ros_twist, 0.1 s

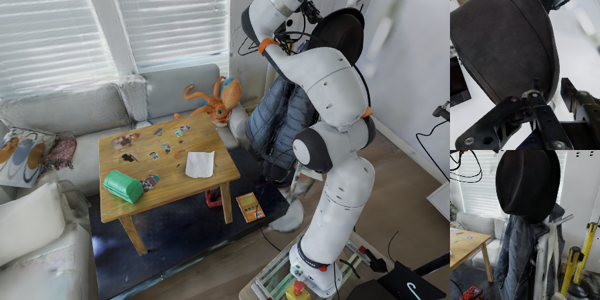R 462 -327 1119, -11 -85 -52, 86 -34 38, 27. Camera -38 477 1400, 53 -41 -74, -62 -79 0

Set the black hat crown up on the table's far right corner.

twist: {linear: {x: 0.002, y: -0.001, z: 0.005}, angular: {x: 0.00, y: 0.00, z: 0.00}}
gripper: {position: 0.028}
